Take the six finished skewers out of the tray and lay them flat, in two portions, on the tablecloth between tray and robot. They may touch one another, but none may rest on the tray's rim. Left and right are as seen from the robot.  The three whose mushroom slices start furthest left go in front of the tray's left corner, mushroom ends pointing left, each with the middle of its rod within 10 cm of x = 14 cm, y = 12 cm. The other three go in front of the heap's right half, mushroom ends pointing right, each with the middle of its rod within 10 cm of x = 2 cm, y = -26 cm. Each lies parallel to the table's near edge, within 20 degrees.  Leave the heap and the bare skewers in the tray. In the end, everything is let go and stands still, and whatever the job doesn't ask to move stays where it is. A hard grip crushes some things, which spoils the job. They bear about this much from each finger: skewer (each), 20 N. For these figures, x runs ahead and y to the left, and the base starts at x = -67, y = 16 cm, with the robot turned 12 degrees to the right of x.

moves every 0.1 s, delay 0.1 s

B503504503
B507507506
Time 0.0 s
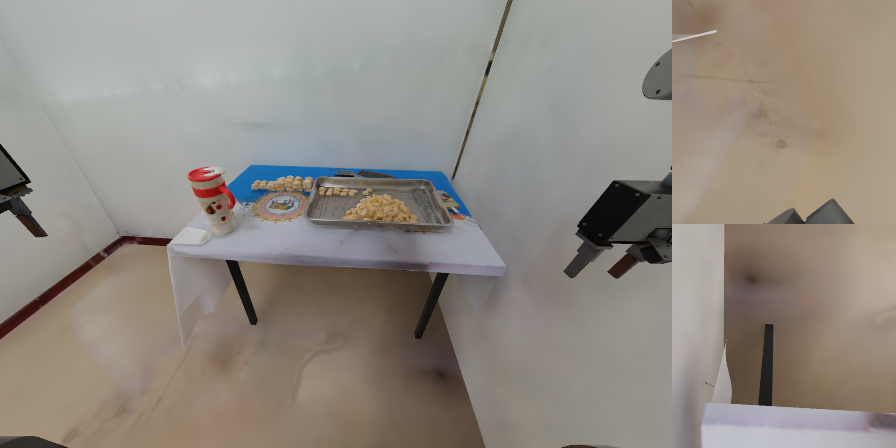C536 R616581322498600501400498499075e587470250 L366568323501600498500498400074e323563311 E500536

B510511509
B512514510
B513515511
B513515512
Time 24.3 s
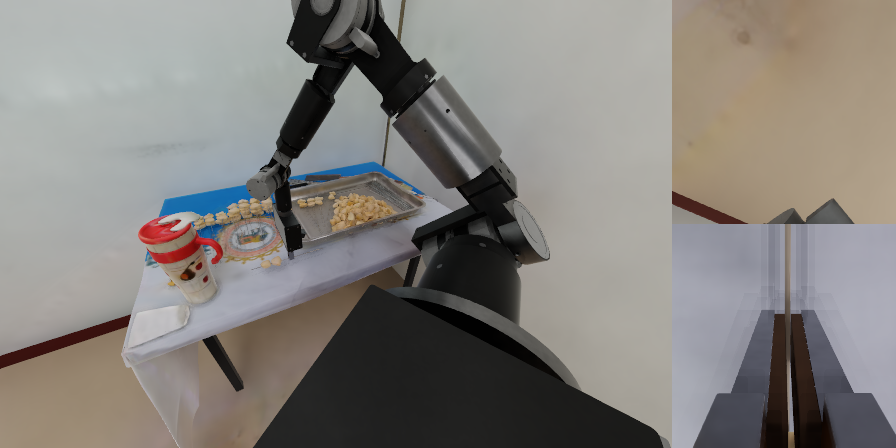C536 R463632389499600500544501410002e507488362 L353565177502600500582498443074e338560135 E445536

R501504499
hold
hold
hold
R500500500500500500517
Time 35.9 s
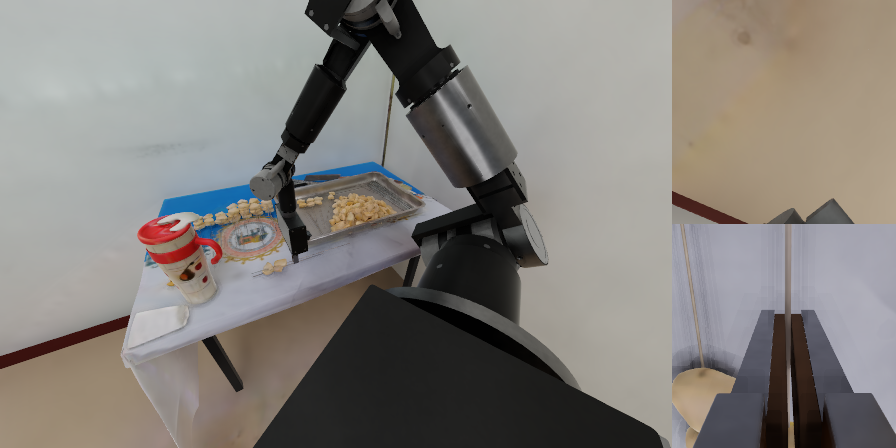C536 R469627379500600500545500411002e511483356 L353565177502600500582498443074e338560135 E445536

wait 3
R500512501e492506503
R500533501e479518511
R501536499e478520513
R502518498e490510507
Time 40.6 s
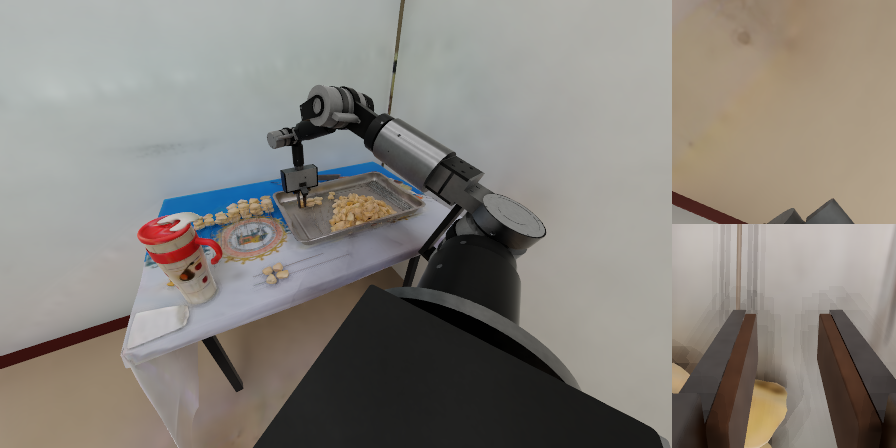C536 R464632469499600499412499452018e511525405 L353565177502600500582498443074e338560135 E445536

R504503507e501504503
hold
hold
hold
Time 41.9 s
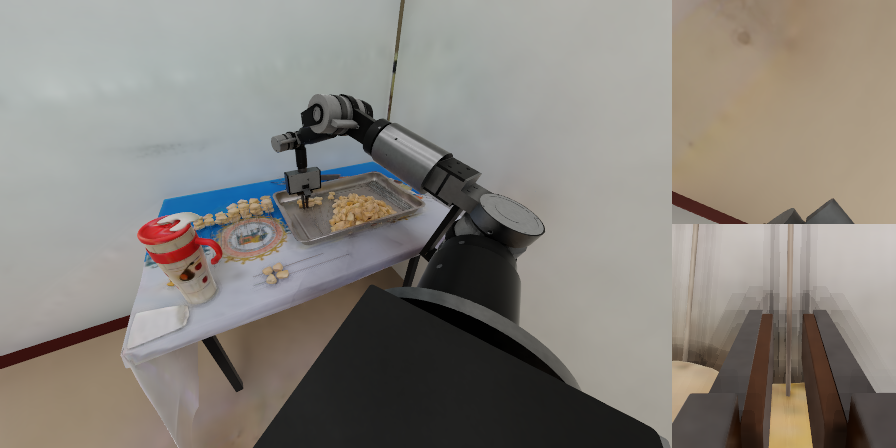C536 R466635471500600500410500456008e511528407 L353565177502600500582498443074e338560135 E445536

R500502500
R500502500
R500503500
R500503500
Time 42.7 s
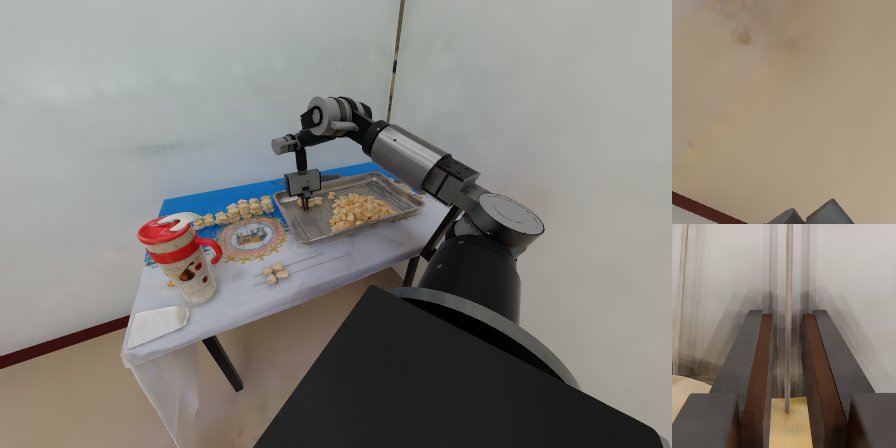C536 R466637471500600500410500456008e511529407 L353565177502600500582498443074e338560135 E445536

R500502500
R500502500
hold
hold
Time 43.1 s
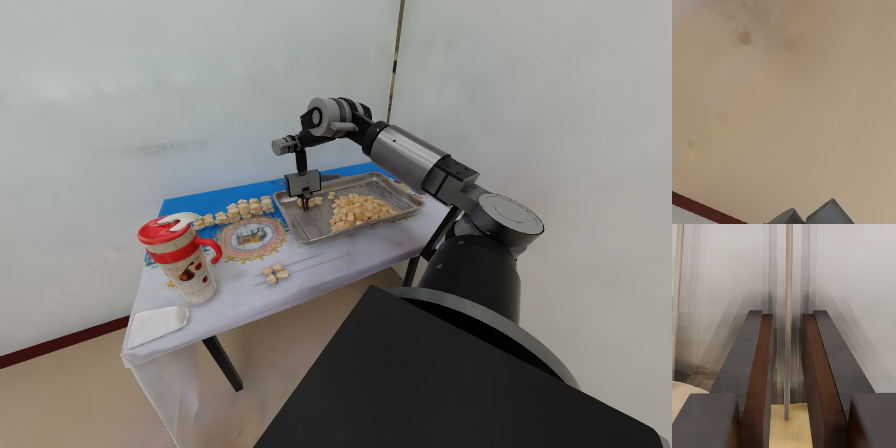C536 R466638471500600500410500456008e511530407 L353565177502600500582498443074e338560135 E445536

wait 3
R500501500500500500495
R500501500500500500495
hold
hold
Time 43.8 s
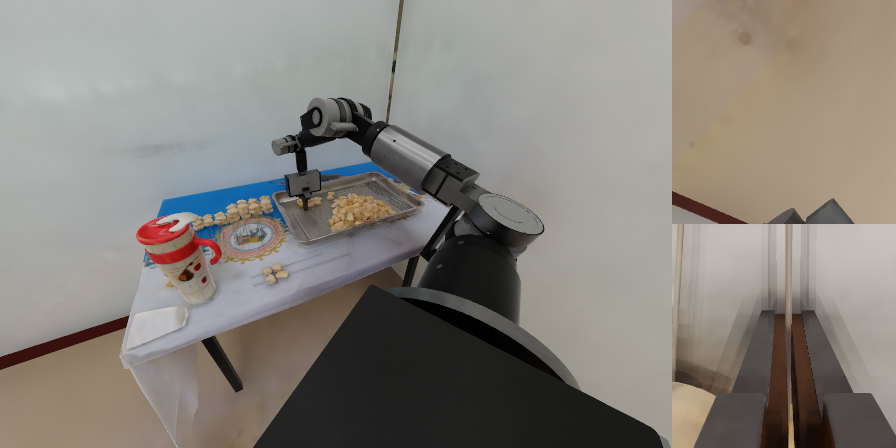C536 R466638472500600500410500456001e511530407 L353565177502600500582498443074e338560135 E445536

hold
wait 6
R500493500
R500486500
R500478500
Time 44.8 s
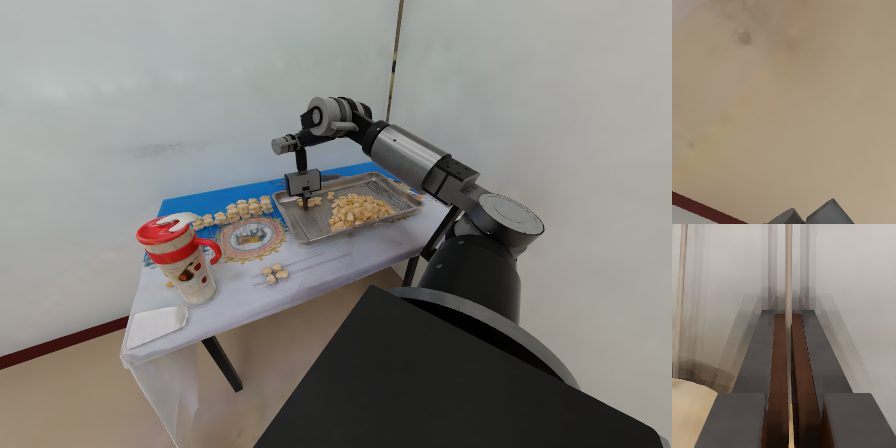C536 R466636471500600500410500456001e511529407 L353565177502600500582498443074e338560135 E445536

R500472500
R499468500
R499466500
R500471492500496500500
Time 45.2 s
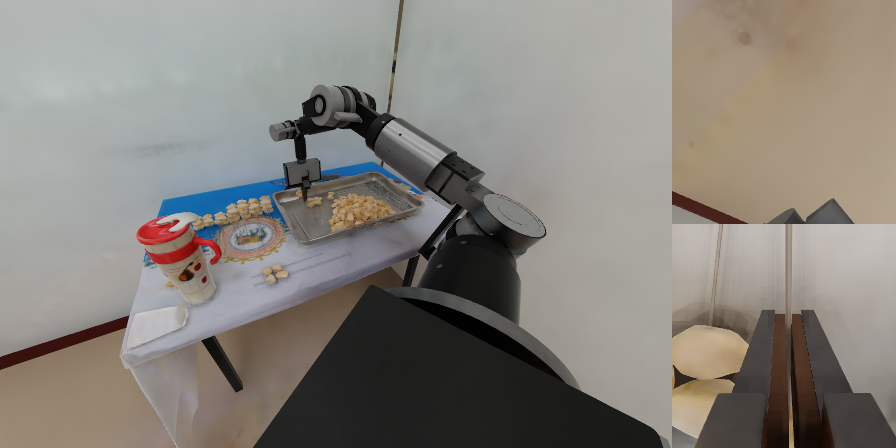C536 R466626471500600500410500456001e512524406 L353565177502600500582498443074e338560135 E445536

R501476483500491500500
R500487489500494500500
R500496498
hold
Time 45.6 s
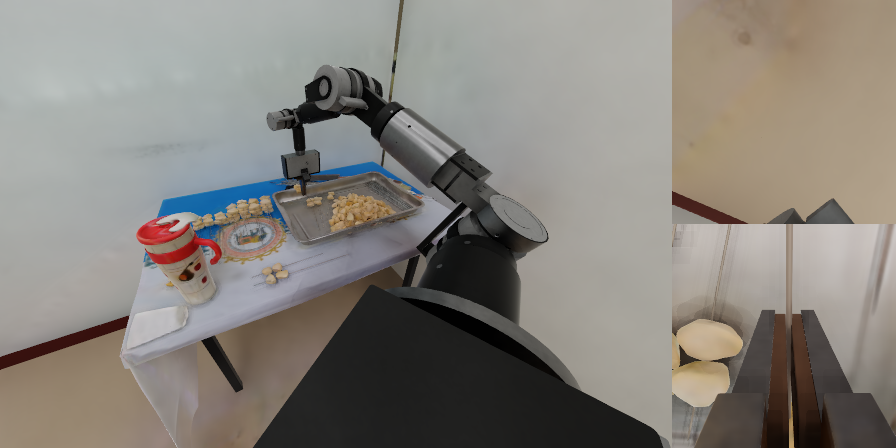C536 R466616467500600500414500449001e515516402 L353565177502600500582498443074e338560135 E445536

hold
R498501497500499500500e500498499
R491502488500494501500e498494495
R484502475499489502500e497488490
R479502463499485502500e496484485
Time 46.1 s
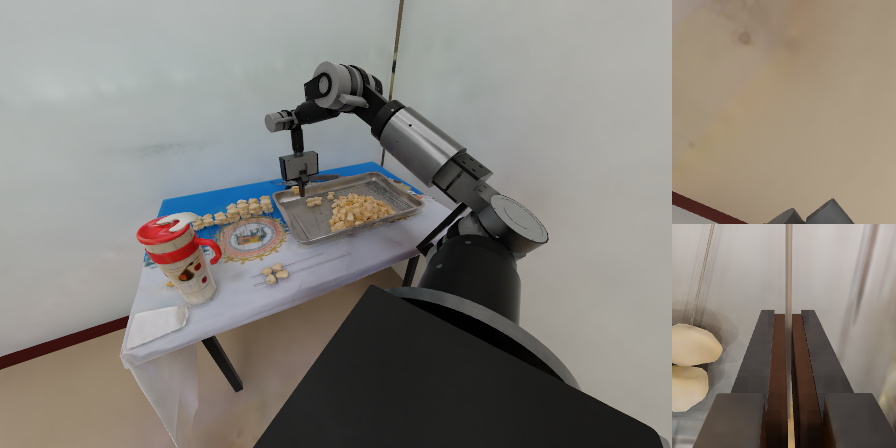C536 R464617463499600500417499444002e514514400 L353565177502600500582498443074e338560135 E445536

R476503453499480502500e495480480
R476503443499476502500e494477476
R478504434500474503500e495474472
R484504428500472502500e497472469
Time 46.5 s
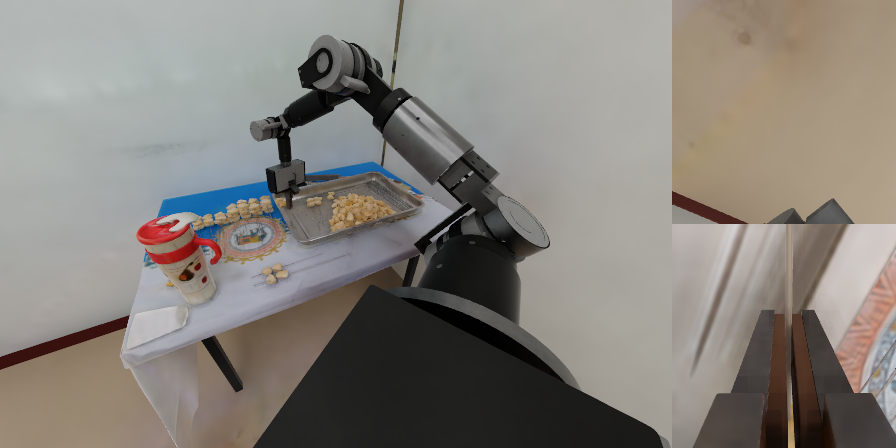C536 R453619440496600498441496420002e512505391 L353565177502600500582498443074e338560135 E445536

R492504425500471501500e497473467
R500505425501470501500e499473464
R509506426501470501500e500474462
R517506431502471500500e502476462
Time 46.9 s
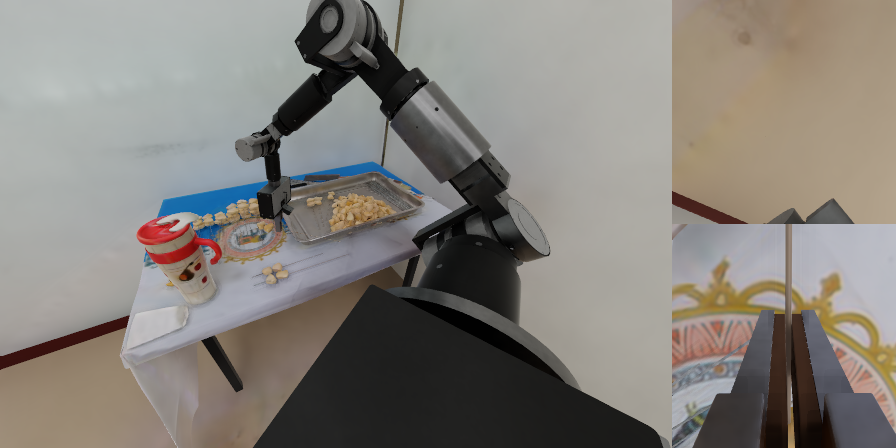C536 R451622407495600496483495402002e511493376 L353565177502600500582498443074e338560135 E445536

R525507438503473499500e503478463
R530507445502475498500e503481464
R532506455502478498500e504484467
R531506465502481498500e504487471
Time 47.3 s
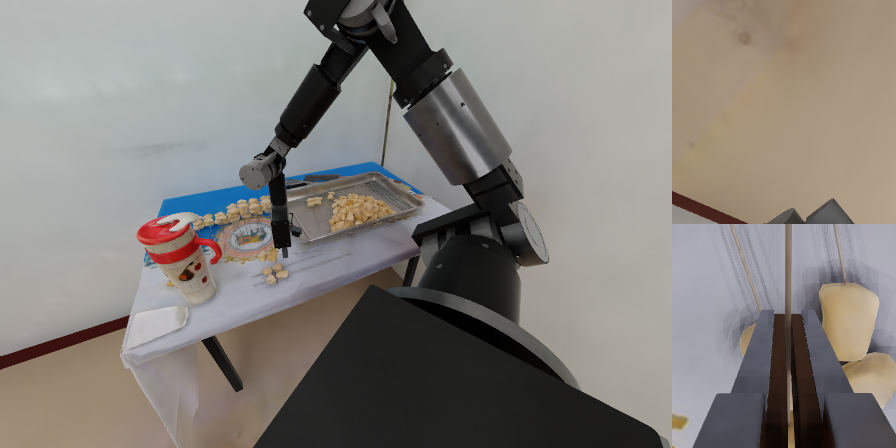C536 R462625381497600498524498403002e512484361 L353565177502600500582498443074e338560135 E445536

R528504473502485498500e504490476
R521503481502489499500e504493482
R512502490501494499500e502496490
R504500497e501499497
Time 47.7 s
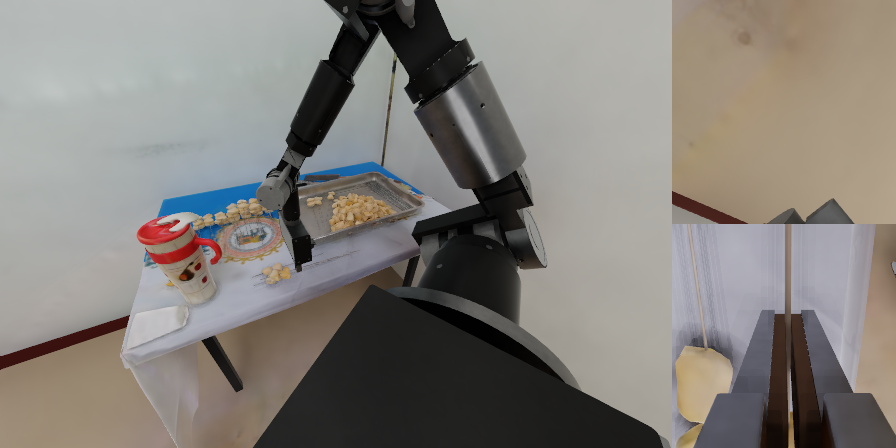C536 R473627370500600500544500410002e514480351 L353565177502600500582498443074e338560135 E445536

hold
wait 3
R500512501e492506505
R500533501e476518512
R502536499e474520512
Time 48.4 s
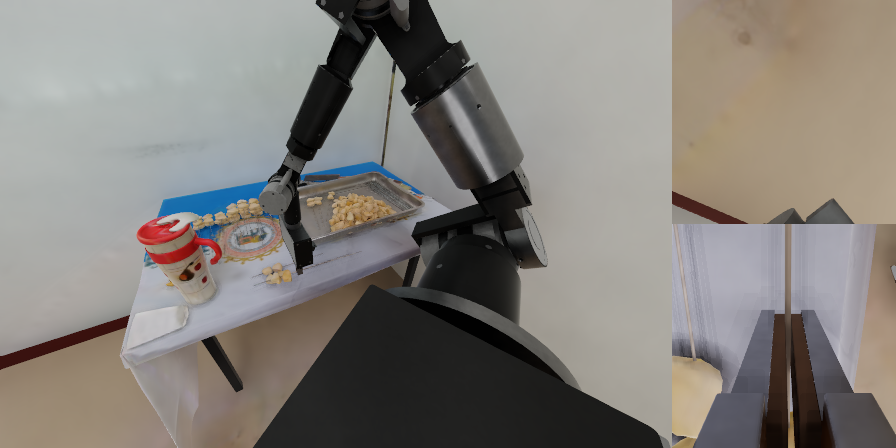C536 R473631370500600500544500410002e512482352 L353565177502600500582498443074e338560135 E445536

R503517498e488510505
R502503499
hold
hold
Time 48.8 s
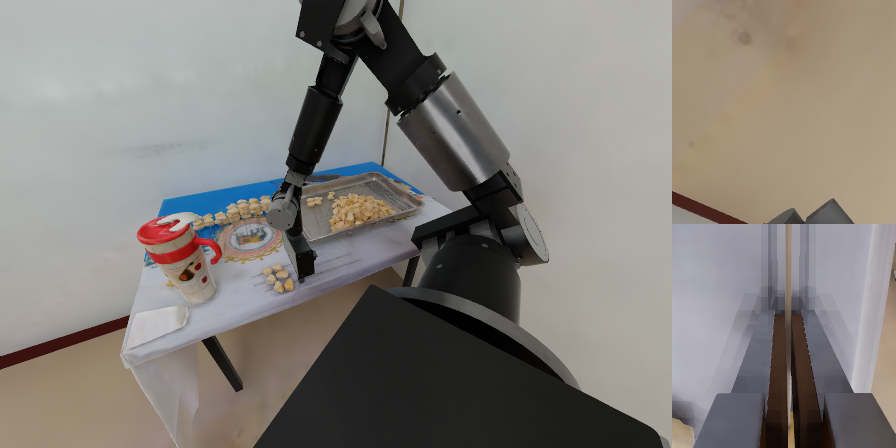C536 R474638369500600500544500410002e506486355 L353565177502600500582498443074e338560135 E445536

hold
R500500500500500500517
R500500500500500500517
R500500500500500500505
hold
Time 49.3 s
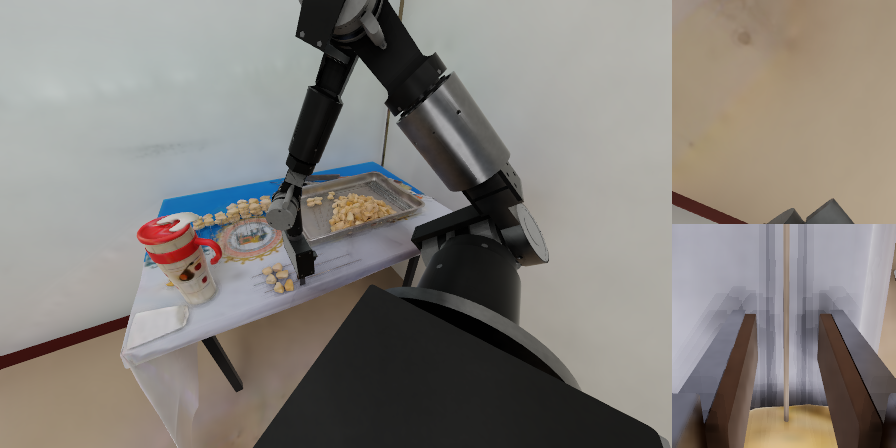C536 R474638369500600500544500410018e506486355 L353565177502600500582498443074e338560135 E445536

hold
hold
R500490500
R500480500
R498470500
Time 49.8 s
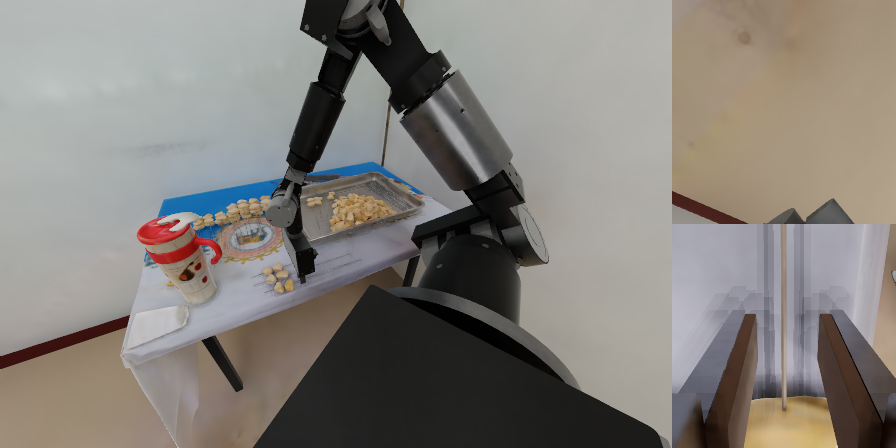C536 R474636370501600500544500410018e507485354 L353565177502600500582498443074e338560135 E445536

R498462500
R498465510500504501500
R499470519500509501500
R500472526500514501500
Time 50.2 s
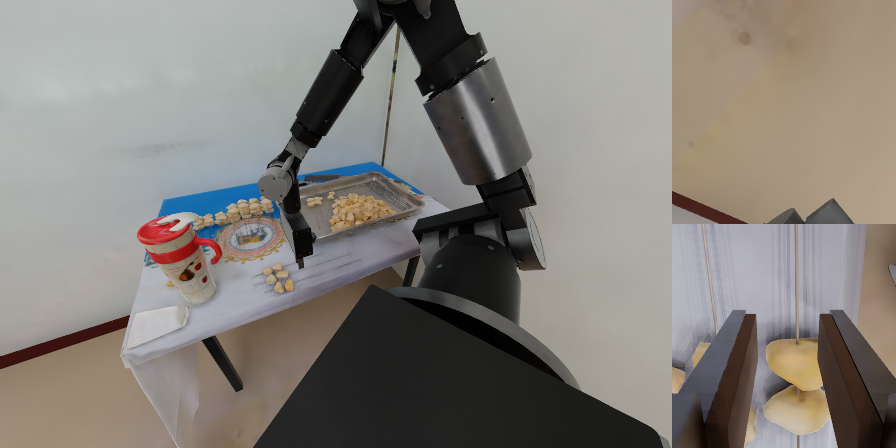C536 R474621372501600500540500408018e520478354 L353565177502600500582498443074e338560135 E445536

R499472532500517501500
R499484519500509500500
R499497504
hold
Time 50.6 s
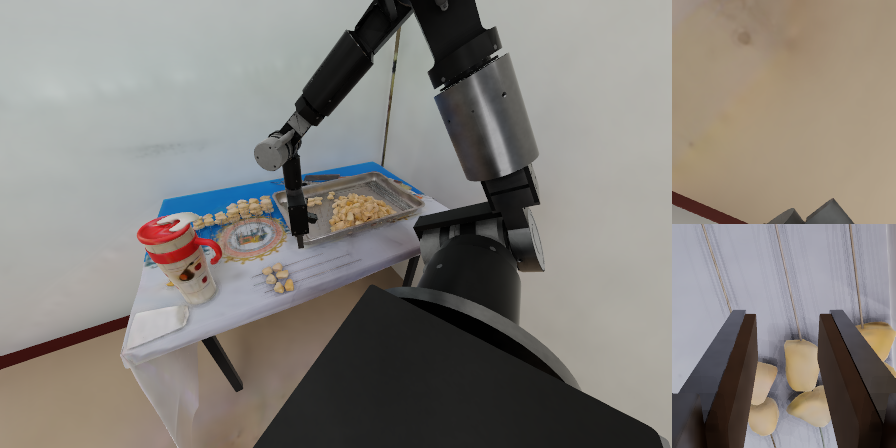C536 R474612382500600500524500403018e526475356 L353565177502600500582498443074e338560135 E445536

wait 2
R497500502500502500500e499501502
R490500511499508501500e496505510
R481502523498515502500e492510521
R476504534497521502500e489517530
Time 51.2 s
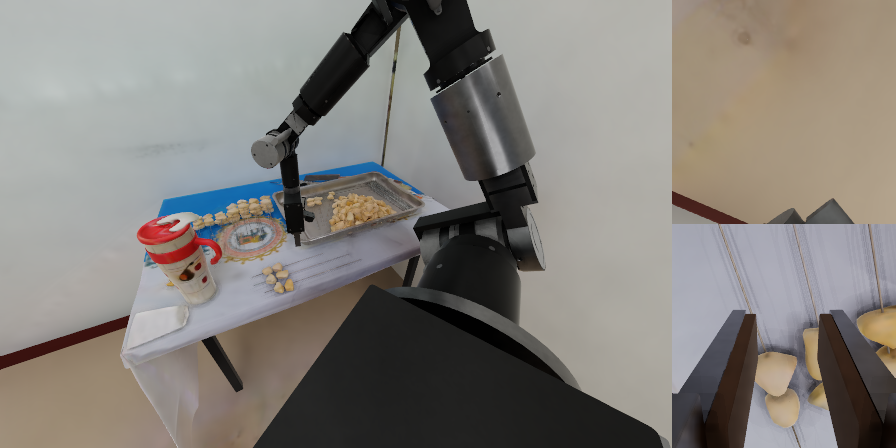C536 R470612385499600499515499401018e525477360 L353565177502600500582498443074e338560135 E445536

R474507546496526502500e487522537
R476511558496531501500e485528542
R482515567496534500500e486534544
R490518575497536500500e488538545
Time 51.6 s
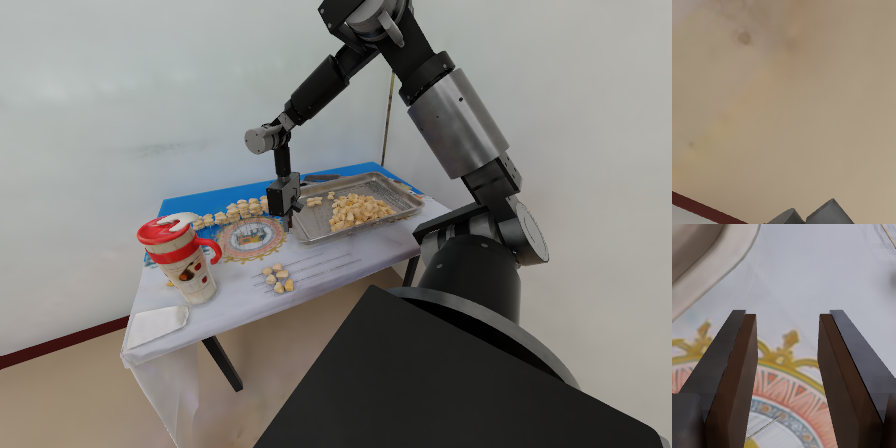C536 R459615408495600495472494404018e519488376 L353565177502600500582498443074e338560135 E445536

R500522580498537498500e491541544
R510524580499537497500e493543542
R519524578500535497500e496542537
R526523572501532497500e498540532
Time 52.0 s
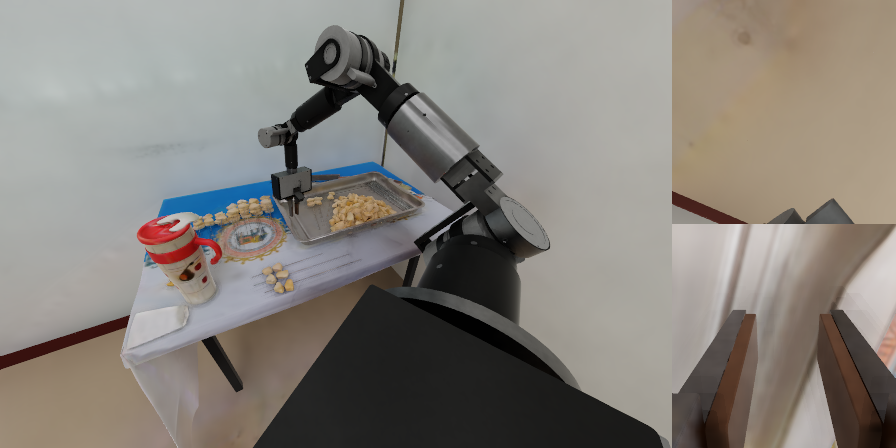C536 R459623439495600495428493431018e515504393 L353565177502600500582498443074e338560135 E445536

R529521562502528496500e501536527
R527516550502523496500e502531522
R522512536502517498500e502522515
R514507520501509499500e501512508
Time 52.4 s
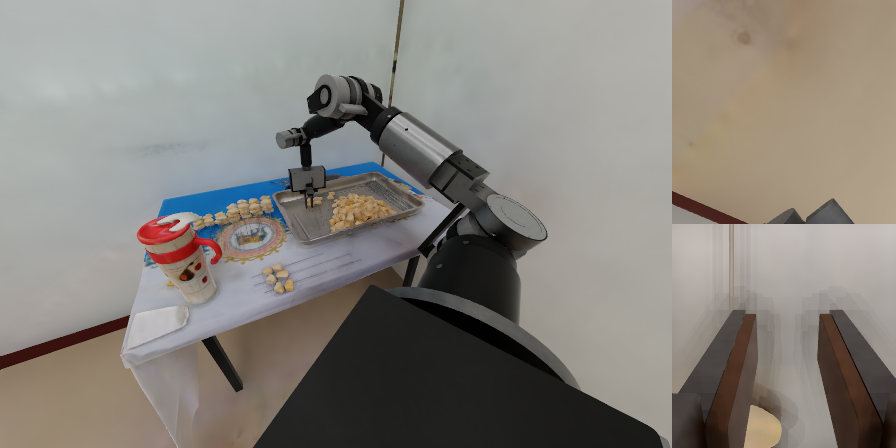C536 R471631467499600499405499468018e515519405 L353565177502600500582498443074e338560135 E445536

R506502506e500505503
hold
hold
hold
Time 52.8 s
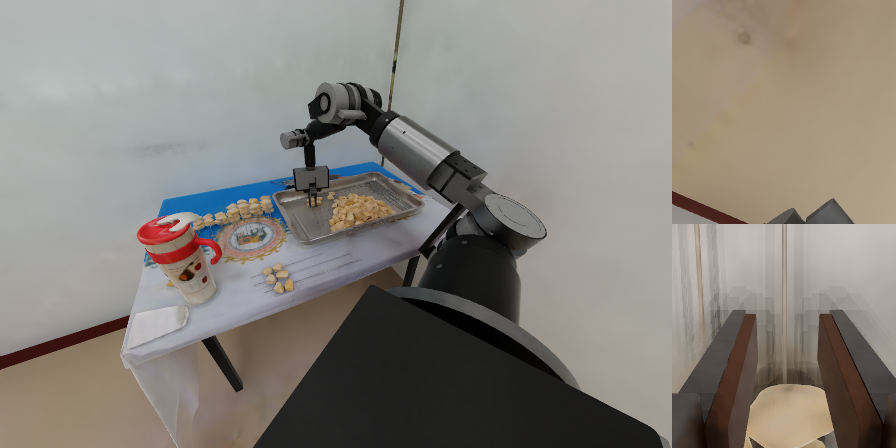C536 R474633472500600500403500476018e516522407 L353565177502600500582498443074e338560135 E445536

hold
R500502501500500500491
R500504502500500500491
R500503502
R500503501
